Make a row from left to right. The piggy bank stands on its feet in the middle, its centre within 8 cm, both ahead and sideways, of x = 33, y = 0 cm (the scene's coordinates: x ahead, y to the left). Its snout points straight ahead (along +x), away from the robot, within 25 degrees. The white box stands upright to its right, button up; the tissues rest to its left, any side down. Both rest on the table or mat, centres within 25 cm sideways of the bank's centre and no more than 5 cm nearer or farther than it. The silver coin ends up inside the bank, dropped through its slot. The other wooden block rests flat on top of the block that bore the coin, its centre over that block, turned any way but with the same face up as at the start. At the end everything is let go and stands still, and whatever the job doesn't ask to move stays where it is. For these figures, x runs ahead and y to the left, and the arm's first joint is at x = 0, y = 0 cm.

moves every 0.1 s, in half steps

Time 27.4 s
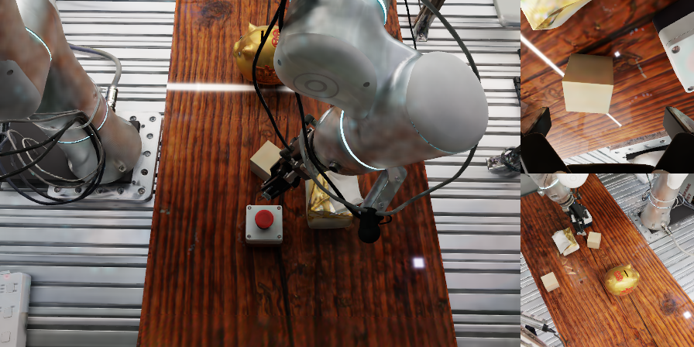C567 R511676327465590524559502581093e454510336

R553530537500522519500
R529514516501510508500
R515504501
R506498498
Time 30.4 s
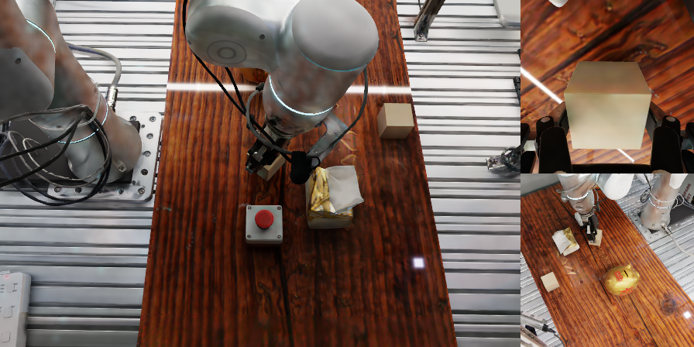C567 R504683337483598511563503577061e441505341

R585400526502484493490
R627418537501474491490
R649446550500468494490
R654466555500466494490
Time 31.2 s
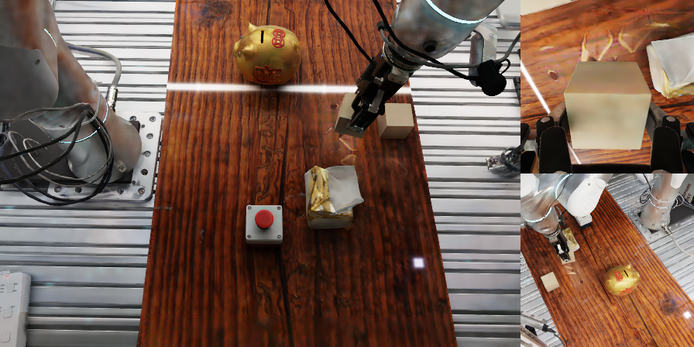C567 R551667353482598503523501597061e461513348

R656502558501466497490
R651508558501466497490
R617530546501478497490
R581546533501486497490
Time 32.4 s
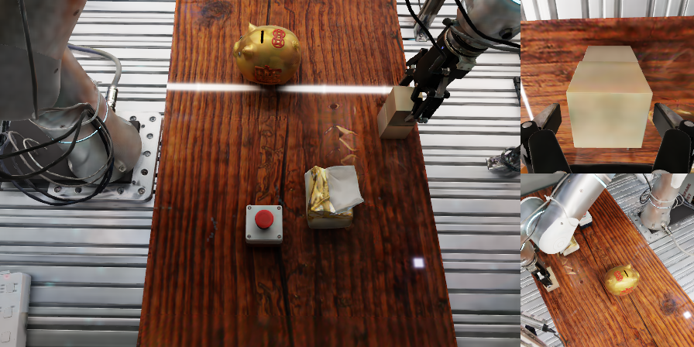C567 R578676363482598500502501600084e483530355

R498500501500500500510
hold
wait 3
R500484500
R500466500
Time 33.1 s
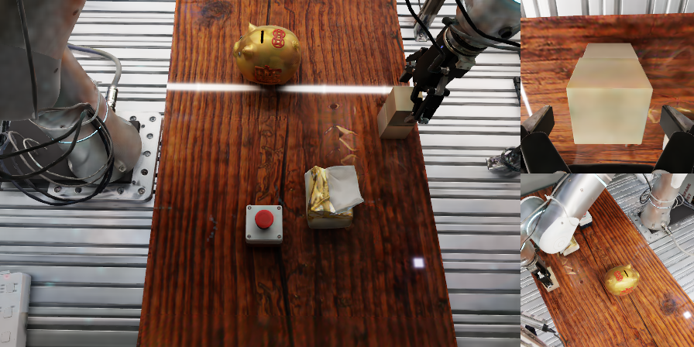C567 R577675363481598500502501600089e482528355

R470454519499500496500
R439448538495502493500
R392466561494500496500
R369486568492500496500
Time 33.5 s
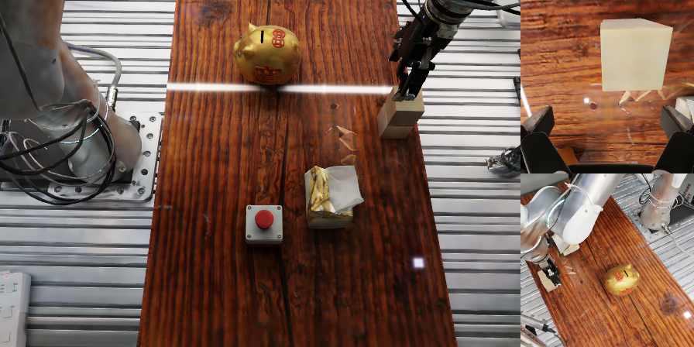C567 R569667369486599498505503600089e471520355

R353498565492500496500
R350500562492500496500
R351498560490500497500
R354496561490500497500
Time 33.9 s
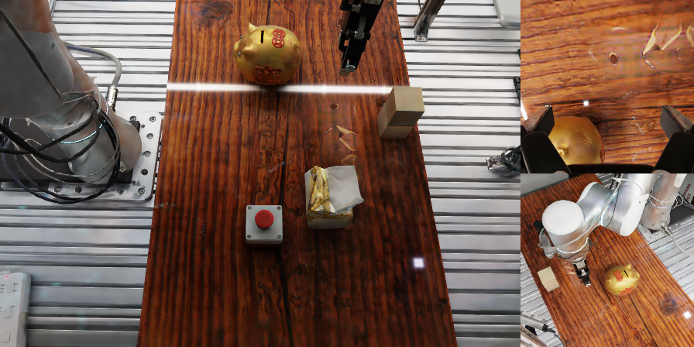C567 R544665383491599493510508599089e453509355

R359496563492498496500
R361496563492498496500
R363496564492498494500
R366494565492498494500
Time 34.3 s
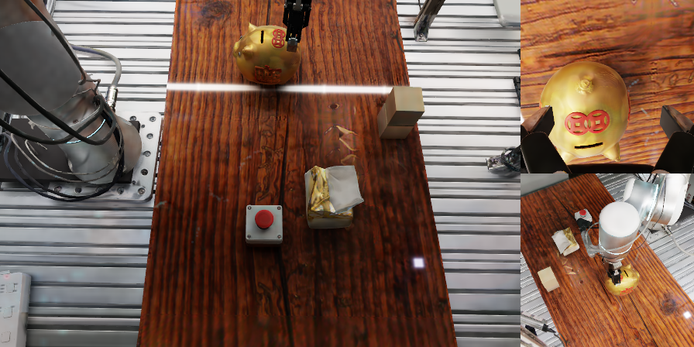C567 R516663398495599487515513598089e436504351

R373494561492498494500
R385494554492496494500
R418496539495496498500
R444496528497494499500
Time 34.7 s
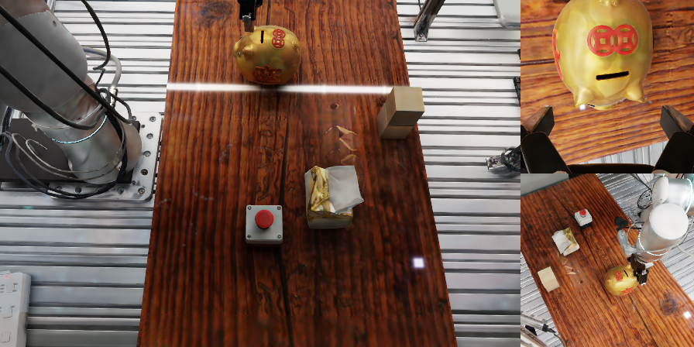C567 R498662407498599483515517597089e429502347

R476498510
R489500504
hold
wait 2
R501500496508500499500
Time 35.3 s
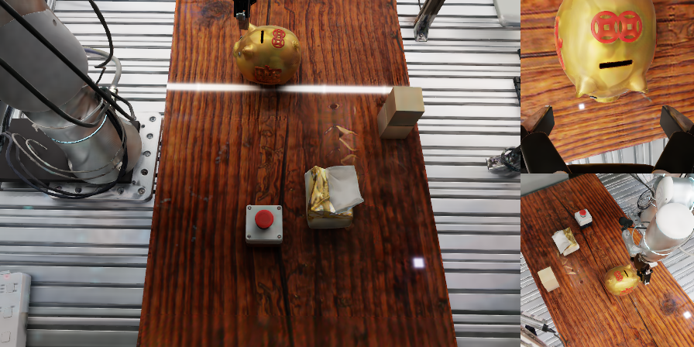C567 R495662409499599484514516598089e427502346

R500500494516500499500
R499502479533502497500
R498504471545502495500
R497522454541506496500
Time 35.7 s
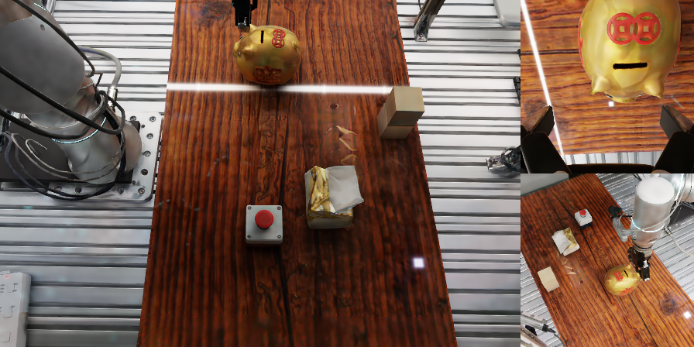C567 R495662410502599511513489599089e419502338

R493540456535506496500
R493550467517504500500
R492550475
R497544492
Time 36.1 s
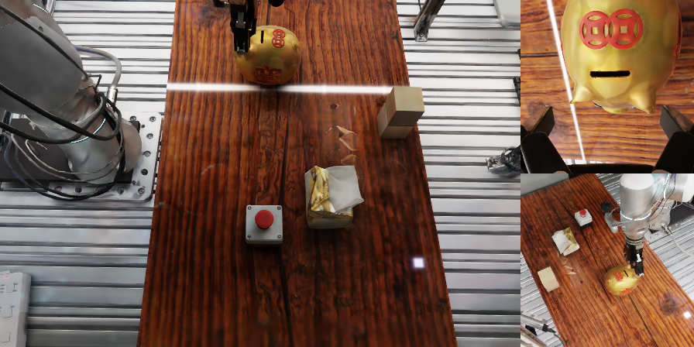C567 R495670405503597523514477596089e420502339

R497542497
R496530506
R498516518
R500508517490500501500
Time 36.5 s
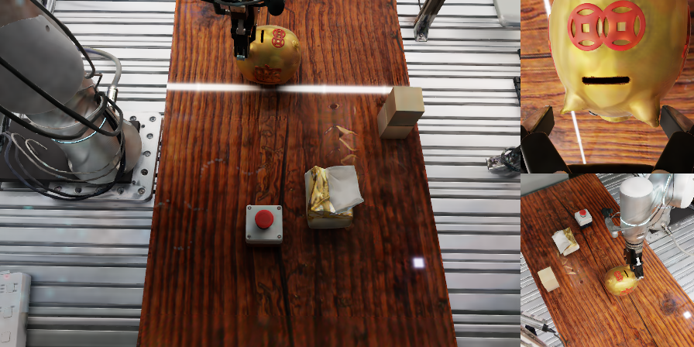C567 R495674406502598521516479597089e427502344

R501508510482498502500
R499510504480496503500
R502512499478500503500
R504510501480500503500
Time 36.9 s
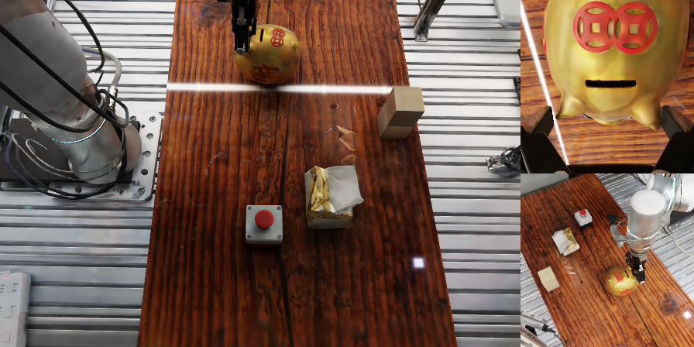C567 R494675408501600509515491598089e429502347

R502510499482498502500
R500500500500500500500
R500500500500500500500
hold
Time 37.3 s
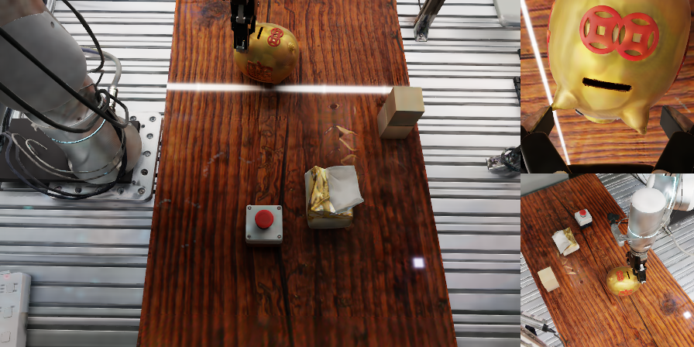C567 R494675408501600509515491598089e428502346

R501498504
hold
hold
R501482502
R501466502
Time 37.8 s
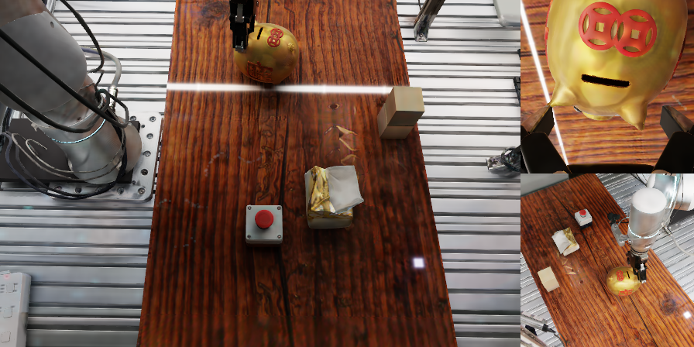C567 R493673407500600508515492599089e427502345

R494448515497510499500
R484442522492520501500
R479454531490520501493
R479470537492520501493
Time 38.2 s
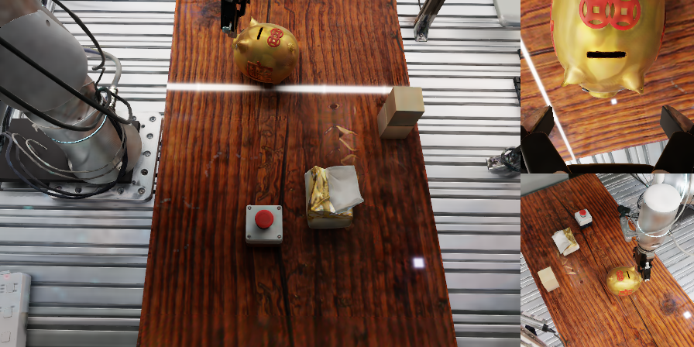C567 R490665410499600501531499595086e421502340

R487486524496508499504
R496494514500498500511
R501498502500500500511
hold
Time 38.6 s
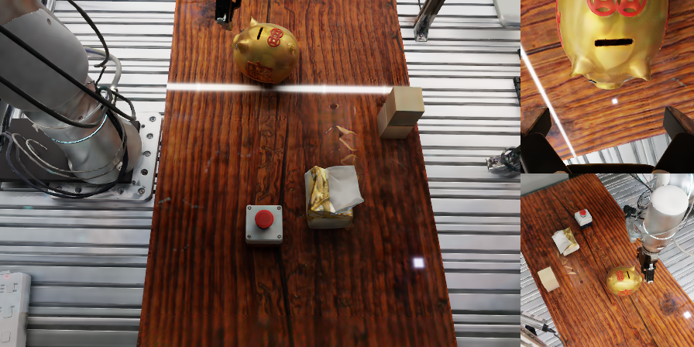C567 R488664412500600500532500595093e421502340

hold
hold
R509502497491502503500
R519502493482504508500
R534508499474506511500
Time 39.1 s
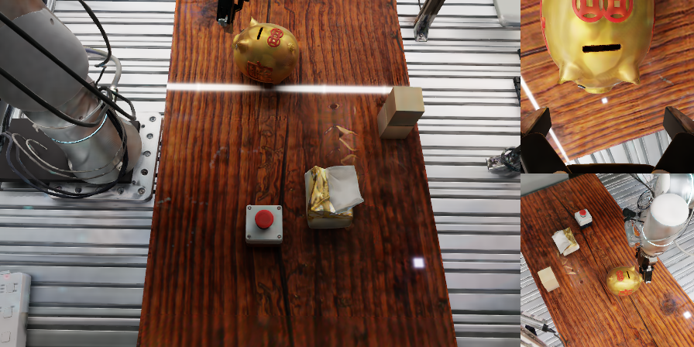C567 R490665409495599490533511594093e426502345

R545516501468510511500
R531528510481506507500
R517536518
R501540502
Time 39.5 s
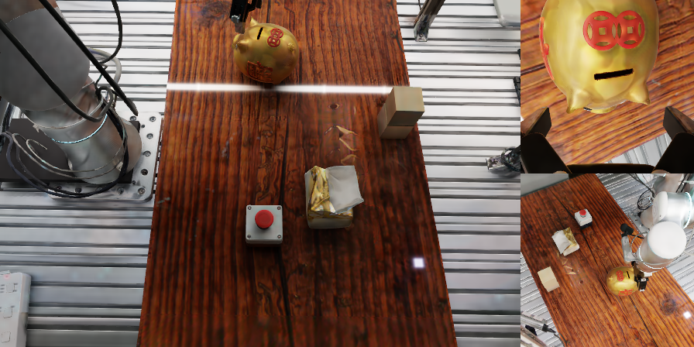C567 R495670411492598480536522591093e436504356

R496542495
R492528482
R488514472
R493508481508500497500
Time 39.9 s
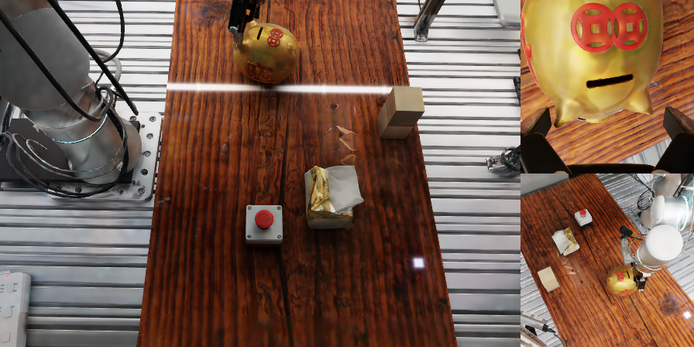C567 R494674409492598480536521591093e438505357

R499508492517500494500
R494512489519502493500
R491514486519502493500
R490514484517500494500
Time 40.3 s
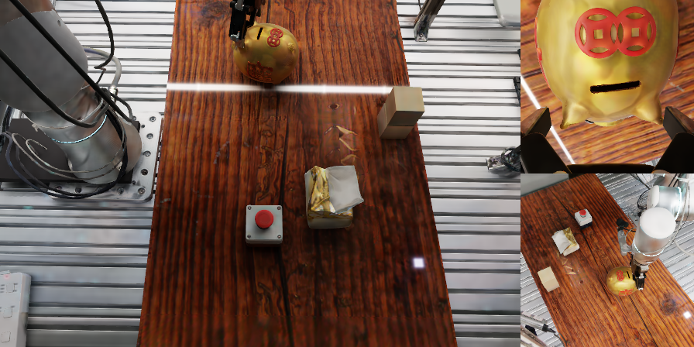C567 R495676410497600495536506593093e434504352

R490514484515502495500
R500500500500500500500
R500500500500500500500
R504496505
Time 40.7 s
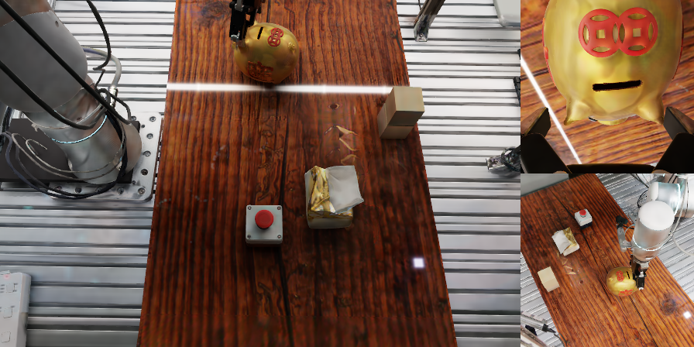C567 R495675410499600498536502593093e432503350

R495496493
R499486498
R499490498
R501494502
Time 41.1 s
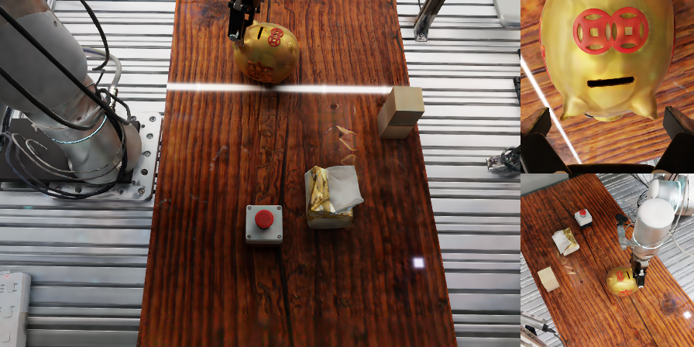C567 R495673410499600499536502593093e430503349

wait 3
R499500498
R497500497502502499500
R494502496
R494502494
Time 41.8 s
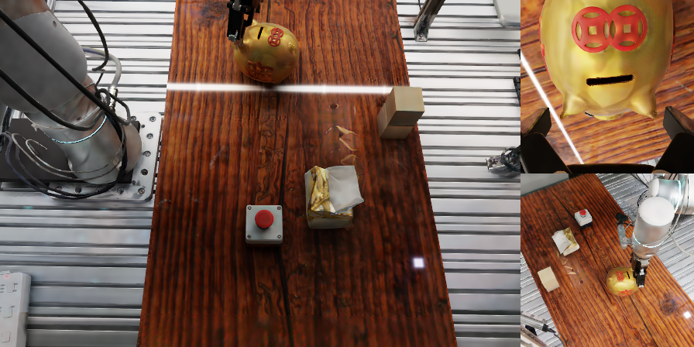C567 R494673410499600500537501593093e430503348

R496504495
R499506498
R499506498
R499508498
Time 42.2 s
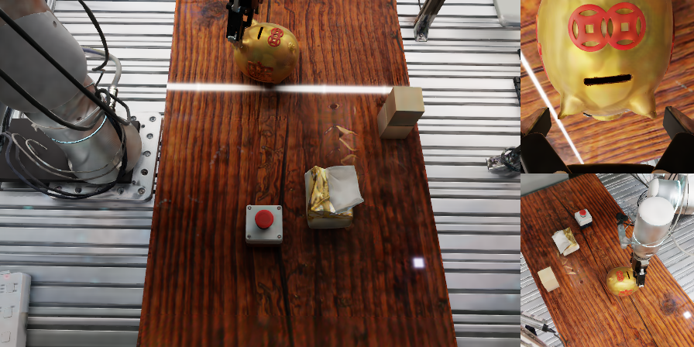C567 R494674410499600500537500593093e430503348

R499508498
R499506498
R499504496
hold
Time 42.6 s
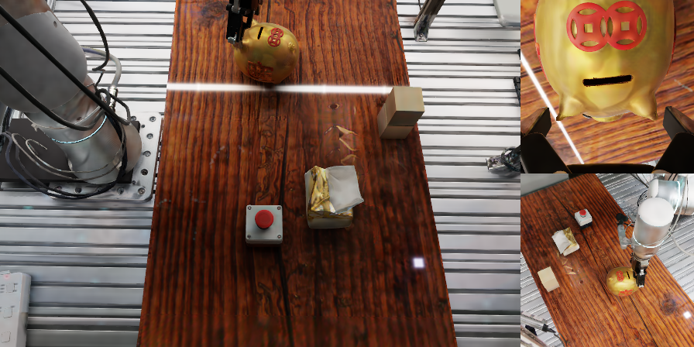C567 R494675409499600500537500593093e431503349

hold
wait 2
R500498500502502499460
R500496500502502499460
R499498498500500500460
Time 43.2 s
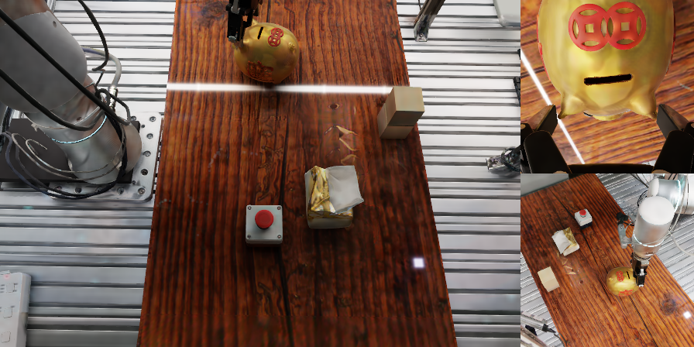C567 R494674410500600501537500593084e430503348

R497498499500500500460
R497498499500500500460
R497500499500500500460
hold
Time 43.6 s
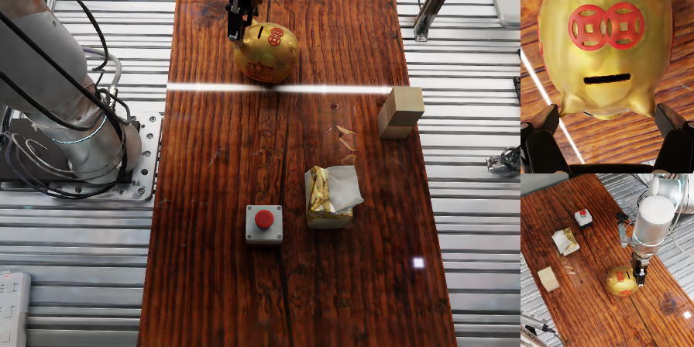C567 R494673410500600501537499593080e429502348

R497500497e506502504
R495498498501500502460e511502509
R500500500500500500500
R500500500500500500504
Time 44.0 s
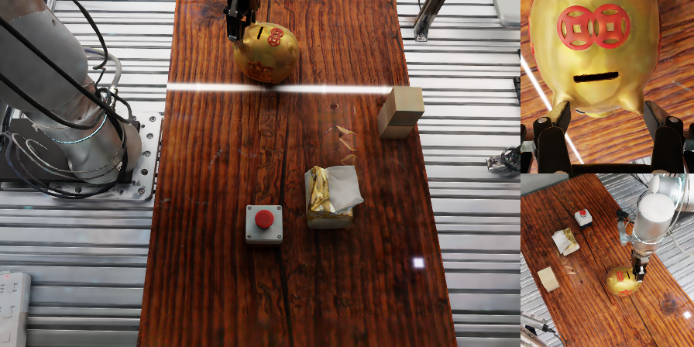C567 R493672407499600499537501593064e427502346

R495492498500498500505
R494482496502500499506
R496484499502500499507
R497490503
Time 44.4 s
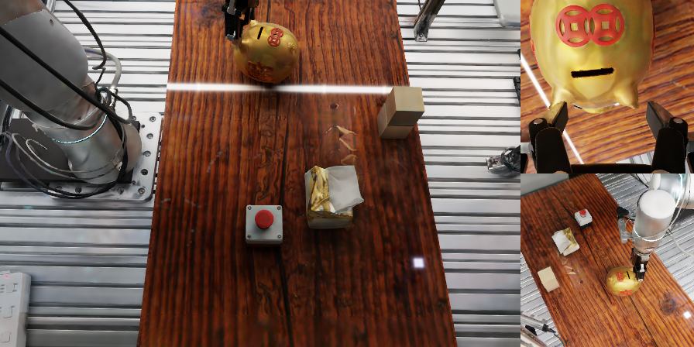C567 R492670407499600500537501593069e425502344

R498498501
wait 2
R499488503
R499478503
R505480507515500495524
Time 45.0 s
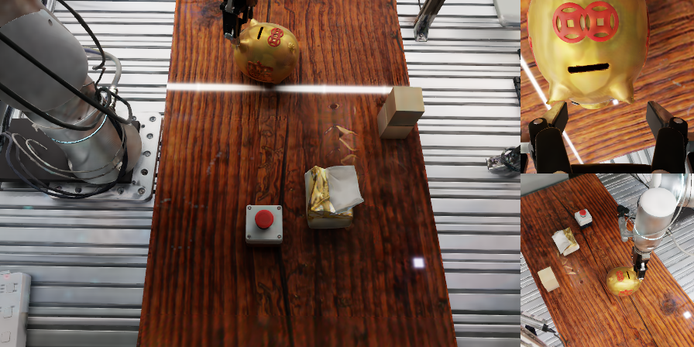C567 R492668407500600502537498593069e423502342

R508488510528500488524
R499502490526502489524
R490510482525500492512
R491522486513500495500
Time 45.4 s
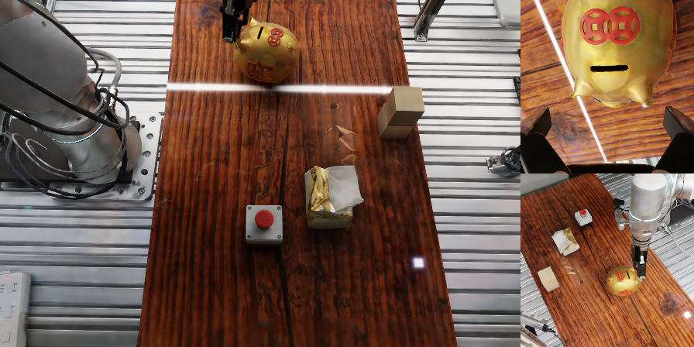C567 R493667409507597521536478591093e418502337

R493534486
R494538494
R492538496
R495526504
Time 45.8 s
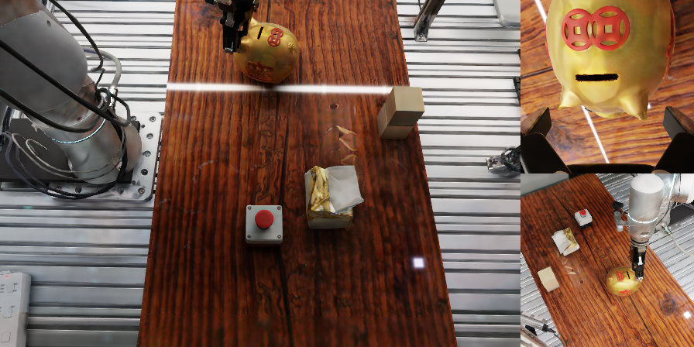C567 R494672408508597522536477590093e423502342

R498514511
R504504518
R507500521
R505500515
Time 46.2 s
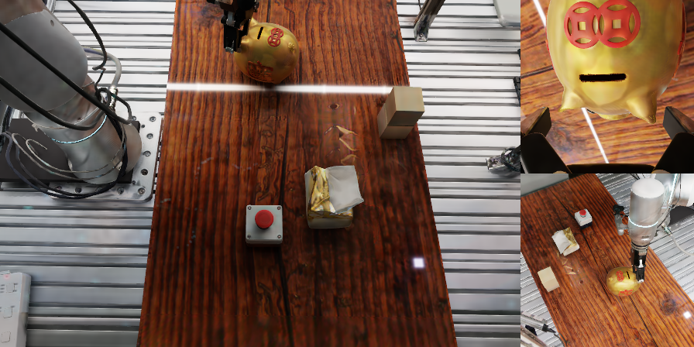C567 R494674410507598521536478591093e426502345

R503500508
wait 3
R504500505
R507502508
R505500509
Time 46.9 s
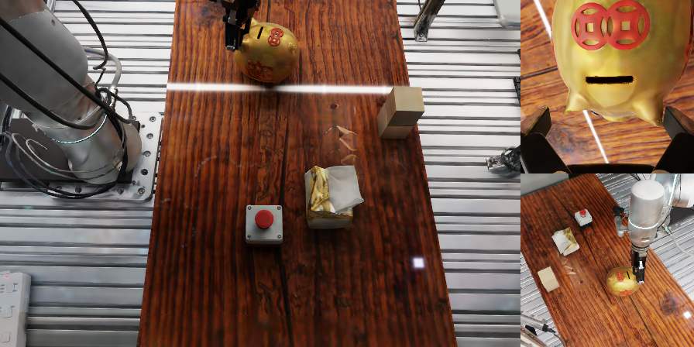C567 R494674411507598521536478591093e427502346

R503500508
R502500506
hold
hold
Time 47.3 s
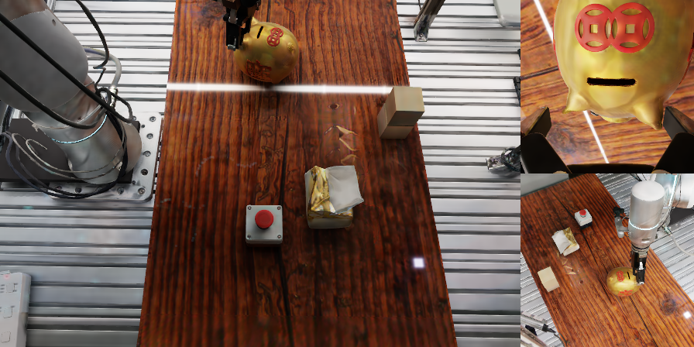C567 R495674412507598521536478591093e428502346

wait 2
R502500499494502502500
R502502499489502504500
R503502501489500504500
R503502501489500504500
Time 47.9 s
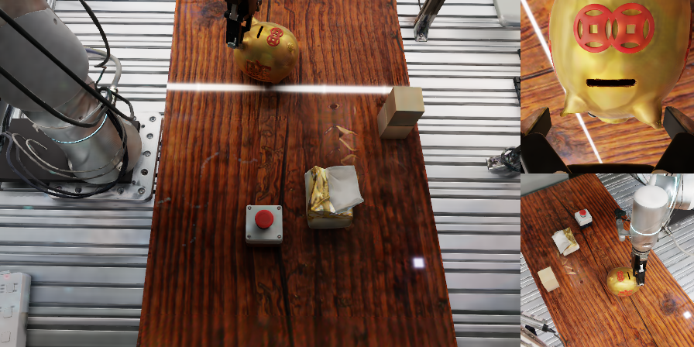C567 R495675411505599515537484592093e428502347

R502502499491500503500
R503502503494500502500
R500502500494500502500
R497502499495500504500
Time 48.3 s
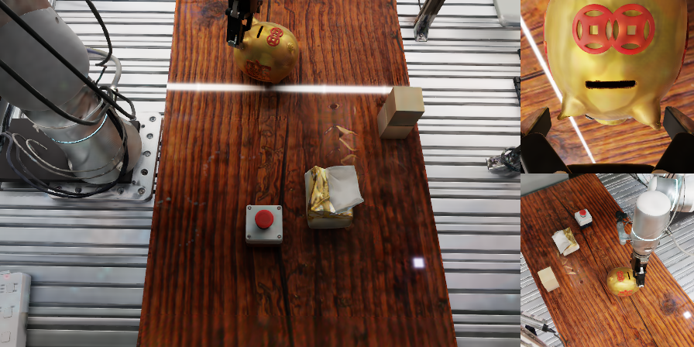C567 R494675411503600509537491592093e430503349

R500502500495500504500
R503502501494500502500
hold
R500502500494500502500
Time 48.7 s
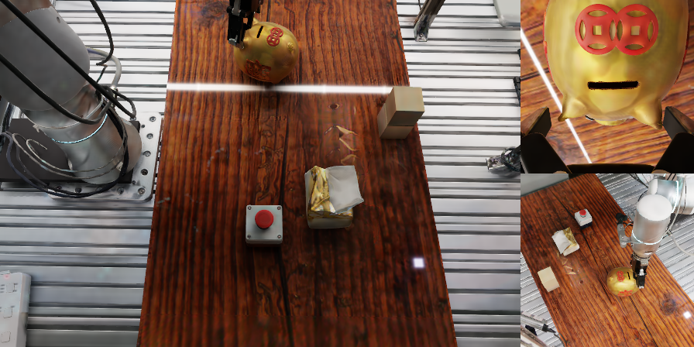C567 R495676411502600505537495593093e431503350

R499502496492500503500
hold
R501500502496500501500
R499502498495500504500
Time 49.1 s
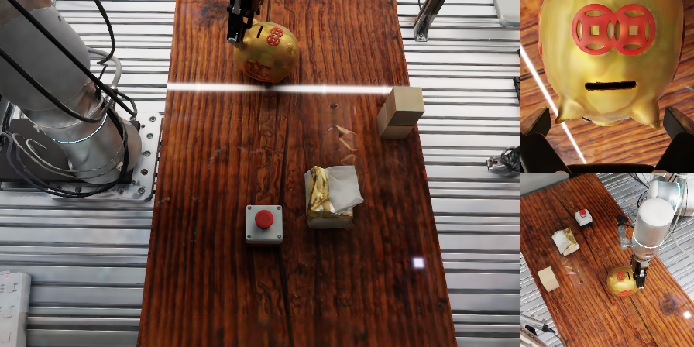C567 R494676411501600502538498593093e431503351

hold
R501500502
hold
R499502496
R499502496
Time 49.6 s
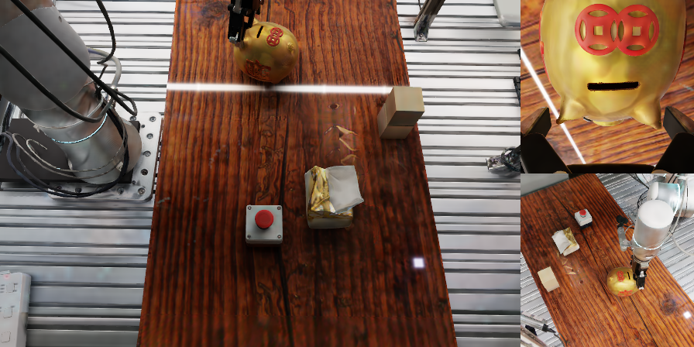C567 R495676411500600501537499593093e432503351

hold
hold
hold
R500500500498500501460
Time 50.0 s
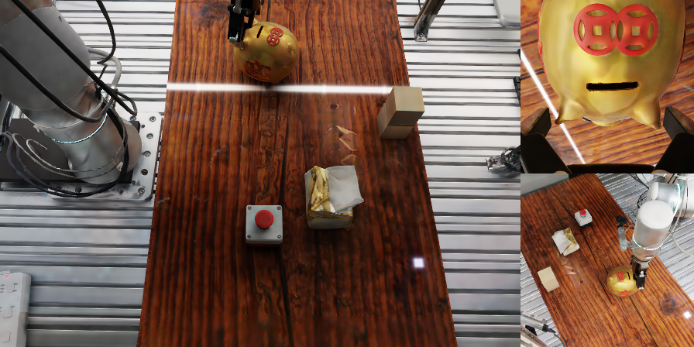C567 R494676411499600500537500593093e432503352

R500498500498500501460
R501498502499500498460
R500500500499500498460
R497500499500498500460
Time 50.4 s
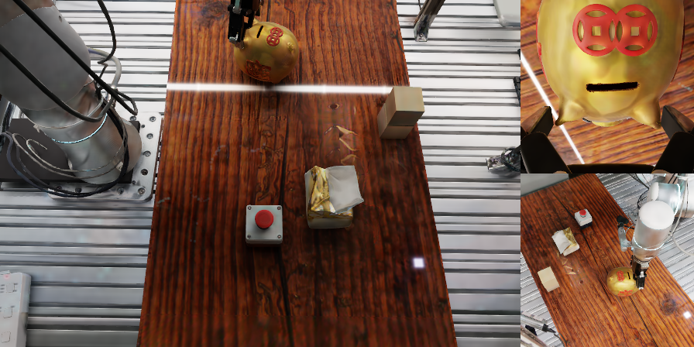C567 R494676411500600500537500593090e432503352

R500498500500500500460
hold
hold
hold
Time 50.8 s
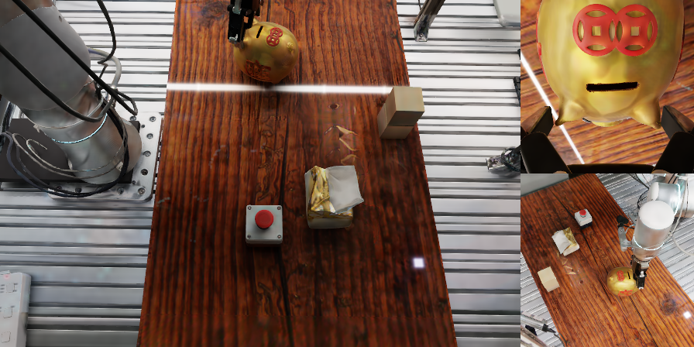C567 R494676411499600500538500593090e432503352

R501482502
R500464500
R509452489502472499490
R516450471502446499490
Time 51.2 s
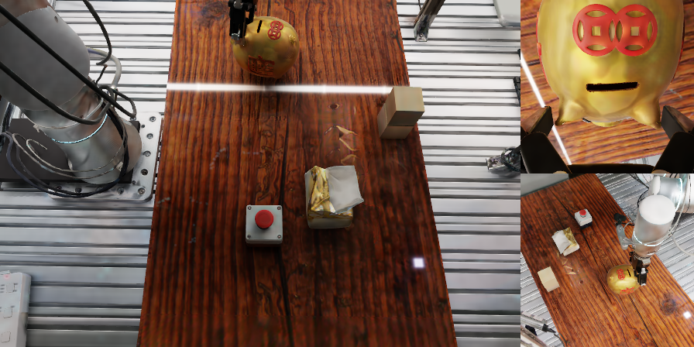C567 R494670408499600499521501598090e427502346

R521468450502436499490
R522486442504426499490
R516500431500424500490
R515504427498424501490
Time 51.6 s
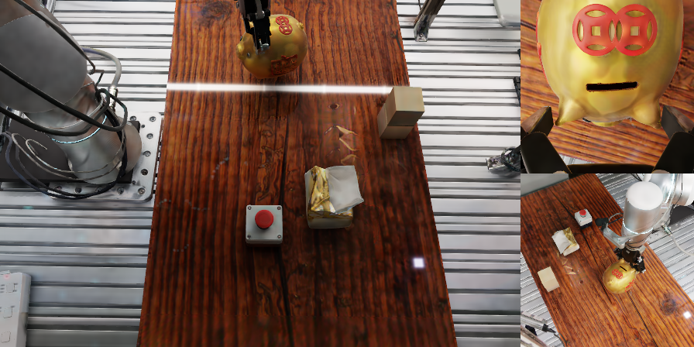C567 R498667399500600500470500595090e422502341

R516502429500424500490
R518500428500424500490
R516500429500426500490
R516500429500426500490
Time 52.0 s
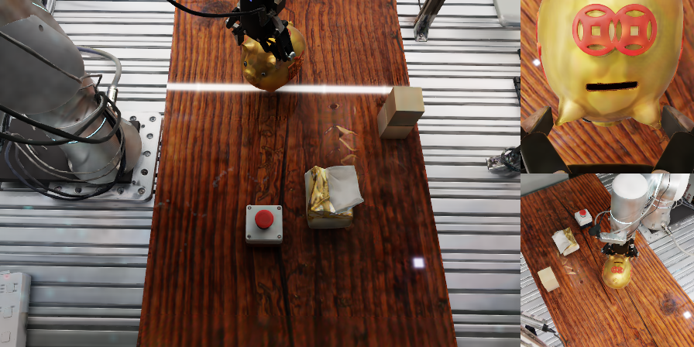C567 R502667385500600500415500553090e419502337

R518502428498424501490
R518502428498424501490
R516502429500424500490
R516500429500424500490
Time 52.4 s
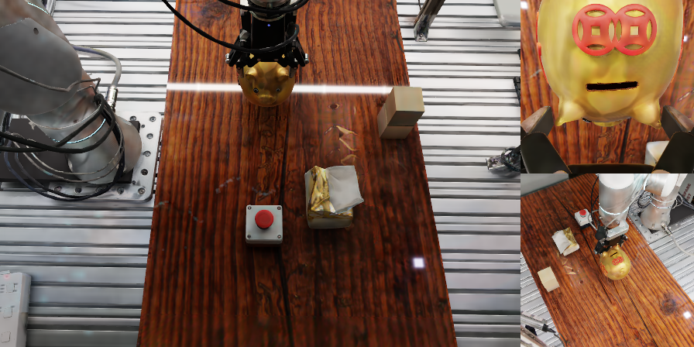C567 R505667371501600500400500492090e418502336

R516502429500424500490
R516502429500424500490
R516502429500424500490e494500508
R516500429500426500490e497500510
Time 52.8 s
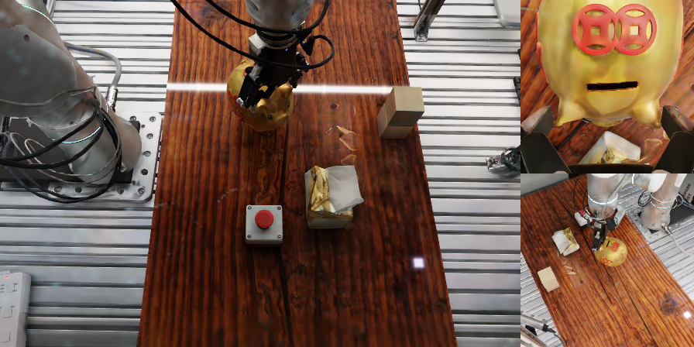C567 R508667357501600500424500435090e416502335

R516500437498422501490
R518500441500422500490
R517510439500428500490
R516520435500436500490
